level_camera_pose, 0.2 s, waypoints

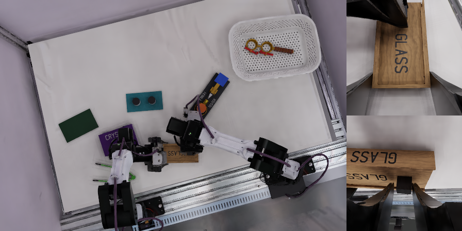R 67 1285 -30, -4 98 -19, 100 5 1, 22. L -25 1294 -36, 91 42 2, 2 -1 -100, 77. Camera 1322, 0 100 9, 100 0 0
R517821243496598481600505501022 L494824241591542502502499400077

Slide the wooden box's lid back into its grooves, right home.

R516820243491598481600509501040 L494824241591542502502500400086
